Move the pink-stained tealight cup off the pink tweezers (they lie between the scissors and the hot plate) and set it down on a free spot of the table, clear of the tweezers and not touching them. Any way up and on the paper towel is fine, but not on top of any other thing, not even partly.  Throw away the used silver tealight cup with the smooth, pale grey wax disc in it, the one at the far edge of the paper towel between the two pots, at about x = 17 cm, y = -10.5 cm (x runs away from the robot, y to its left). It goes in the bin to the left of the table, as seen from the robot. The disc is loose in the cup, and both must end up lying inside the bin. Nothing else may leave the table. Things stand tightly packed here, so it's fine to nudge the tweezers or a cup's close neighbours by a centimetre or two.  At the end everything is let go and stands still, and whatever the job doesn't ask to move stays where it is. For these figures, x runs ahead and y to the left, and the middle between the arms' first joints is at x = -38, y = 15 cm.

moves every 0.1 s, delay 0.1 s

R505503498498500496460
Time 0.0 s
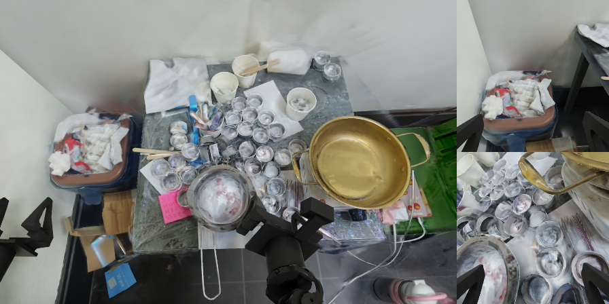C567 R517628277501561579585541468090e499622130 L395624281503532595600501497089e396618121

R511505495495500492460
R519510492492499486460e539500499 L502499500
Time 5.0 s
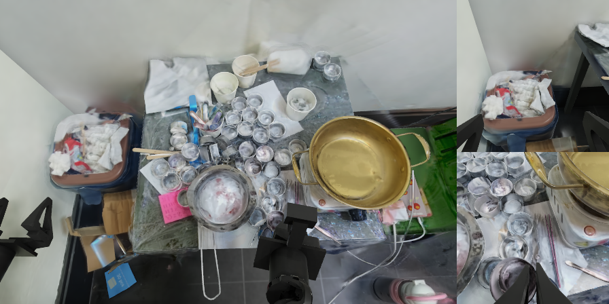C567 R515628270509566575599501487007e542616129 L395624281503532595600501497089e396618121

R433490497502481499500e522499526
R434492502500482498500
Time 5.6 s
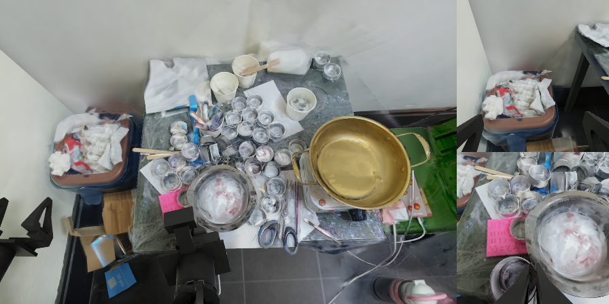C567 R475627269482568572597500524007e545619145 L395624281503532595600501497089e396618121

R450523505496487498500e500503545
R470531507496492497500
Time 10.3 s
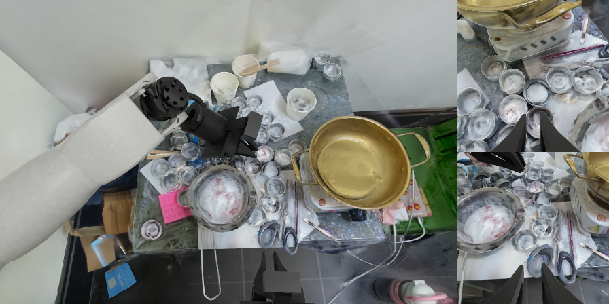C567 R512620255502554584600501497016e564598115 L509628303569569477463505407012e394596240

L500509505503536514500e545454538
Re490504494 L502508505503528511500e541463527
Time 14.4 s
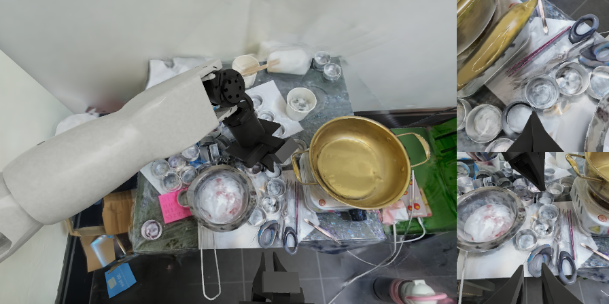C567 R512620255502554584600500497016e560599113 L518632297546577456431500428000e409581253

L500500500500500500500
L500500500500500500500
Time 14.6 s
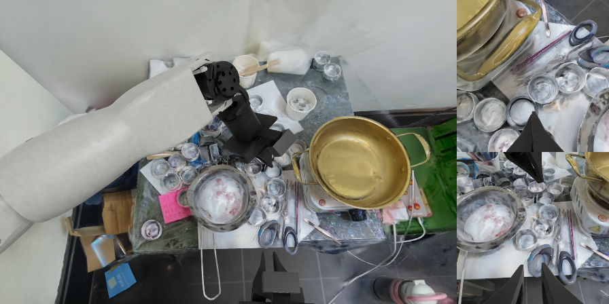C567 R512620255502554584600500497016e560599113 L517631298547577457432500427000e408580253

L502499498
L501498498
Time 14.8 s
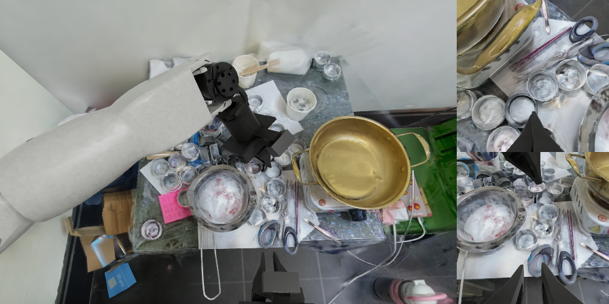C567 R512620255502554584600500497016e560599113 L517631297546577457432500427000e408580253

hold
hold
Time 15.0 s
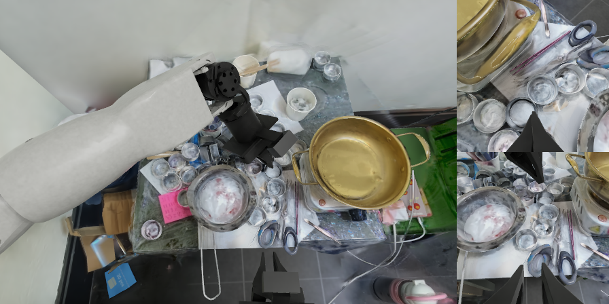C567 R512620255502554584600500497016e560599113 L517631297546577457432500427000e408580253

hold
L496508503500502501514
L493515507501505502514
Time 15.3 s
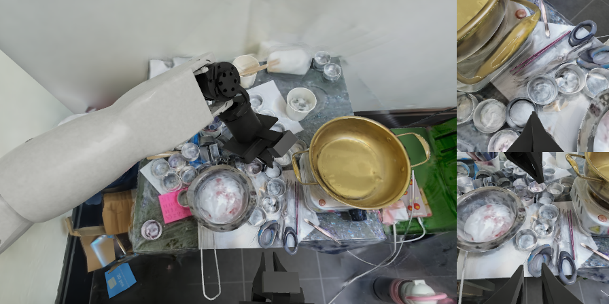C567 R512620255502554584600500497016e560599113 L517631297546577457432500427002e408580253

L494517506501505502510
L500515501501504501500
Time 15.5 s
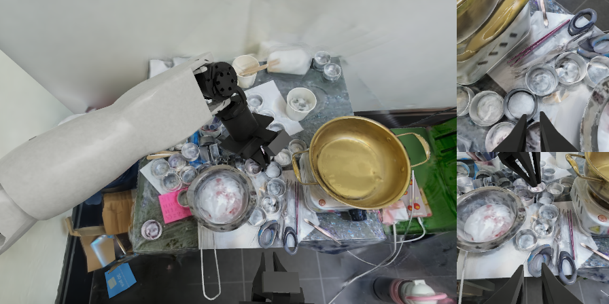C567 R512620255502554584600500497016e560599113 L515635299544578456430499429012e409580253

L504510497
L506508495
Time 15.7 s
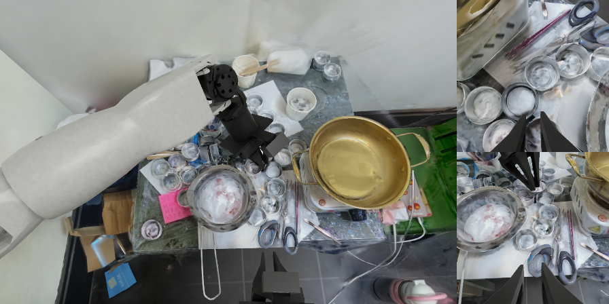C567 R512620255502554584600500497016e560599113 L515637300543578455428500430013e411580253

L504506496
L503505497
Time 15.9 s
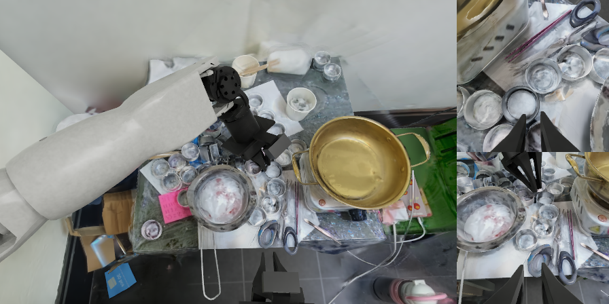C567 R512620255502554584600500497016e560599113 L516638299543579455428500431013e412580253

L502504497e500497502
L501503497e499497502
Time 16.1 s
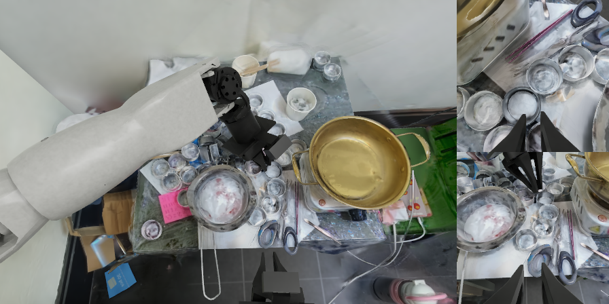C567 R512620255502554584600500497016e560599113 L516639299543579455428500431013e412580253

hold
L500498502
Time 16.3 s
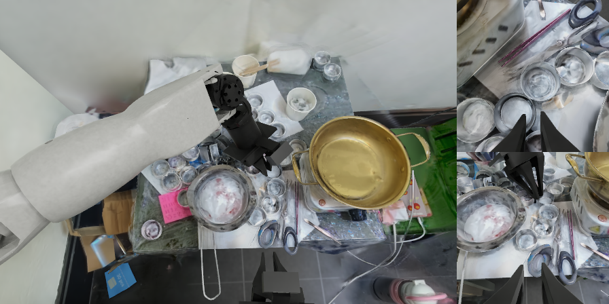C567 R512620255502554584600500497016e560599113 L517640297542578454427499431013e412580253

hold
hold
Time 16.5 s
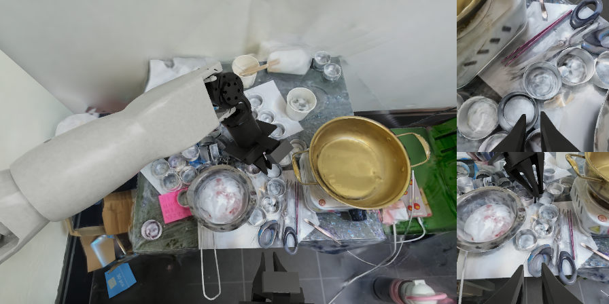C567 R512620255502554584600500497016e560599113 L517639298542578455428500431013e412580253

hold
L501502500500503500500
L501504499500506500500
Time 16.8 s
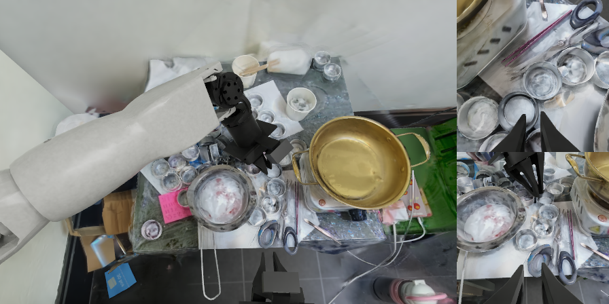C567 R512620255502554584600500497016e560599113 L516640298542578454427500432013e413579253

L503507497500506500500
L507507495500506500500
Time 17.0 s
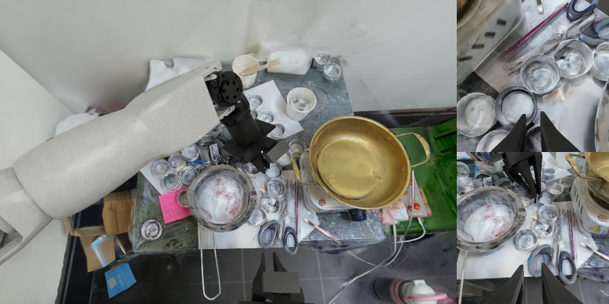C567 R512620255502554584600500497016e560599113 L516641298540578453424500435013e414579253

L506507495500503500500
L505506495
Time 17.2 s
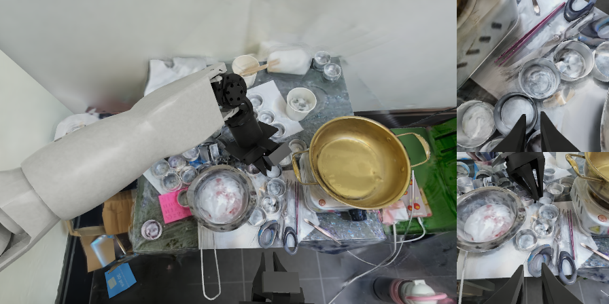C567 R512620255502554584600500497016e560599113 L517642297538579452422500438013e416579253

L503505496
L501505497e501496502
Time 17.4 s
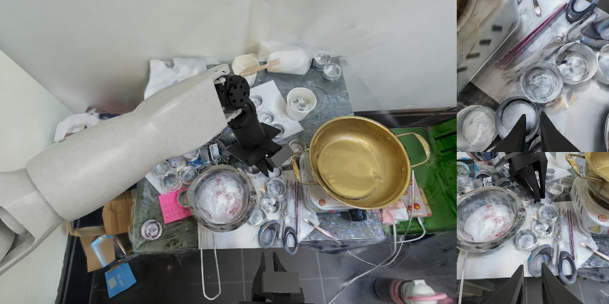C567 R512620255502554584600500497016e560599113 L518642297539579452422500438013e417579252

L501503498499500500495e501495503
L500501499499500501495
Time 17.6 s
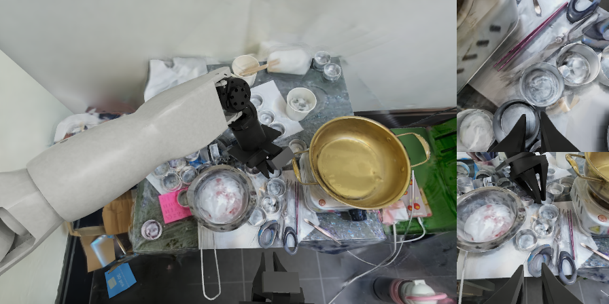C567 R512620255502554584600500497016e560599113 L518644295539578451422500438011e417579253

L499499503500500501495
L500500501500500500495
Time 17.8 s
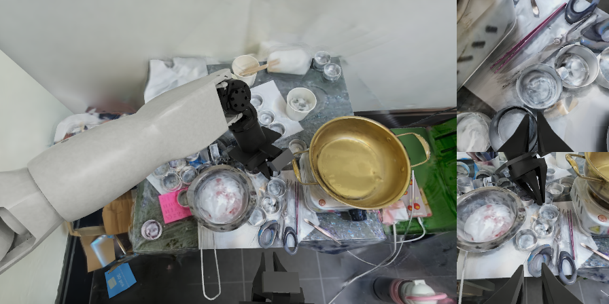C567 R512620255502554584600500497016e560599113 L518644296538578451422499438006e417578253

L501501499500500500495
L501500499500500500495
